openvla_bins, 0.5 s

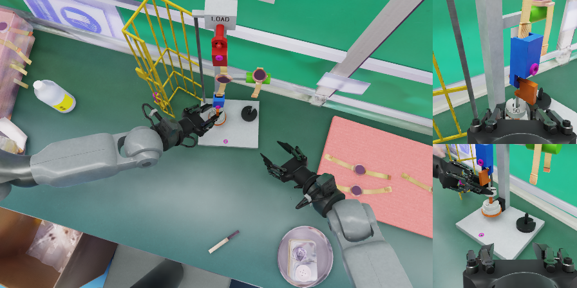R 162 16 903, -48 -51 71, 81 -57 14, 64. L 1 -108 943, 65 -44 62, 66 73 -18, 34. Camera 997, 0 -24 -97

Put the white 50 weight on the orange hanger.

128 128 128 128 128 128 185 128 130 135 128 128 128 0
